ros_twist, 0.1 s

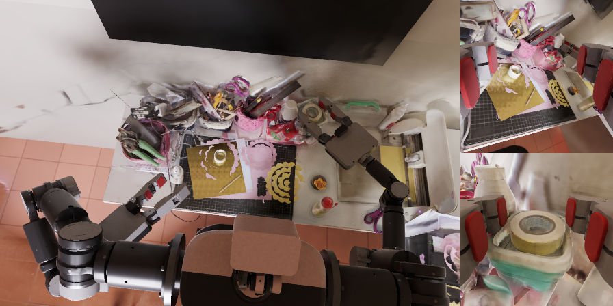R 615 -197 156, 73 66 -18, 67 -74 3, 84. L 258 252 230, 79 -56 -24, -36 -75 55, 106. Camera 6 58 1296, 33 2 -94, 11 -99 1

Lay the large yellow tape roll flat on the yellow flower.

right_twist: {linear: {x: -0.001, y: 0.002, z: -0.009}, angular: {x: 0.00, y: 0.00, z: 0.00}}
right_gripper: {position: 0.084}
left_twist: {linear: {x: 0.000, y: 0.000, z: 0.000}, angular: {x: 0.00, y: 0.00, z: 0.00}}
left_gripper: {position: 0.106}
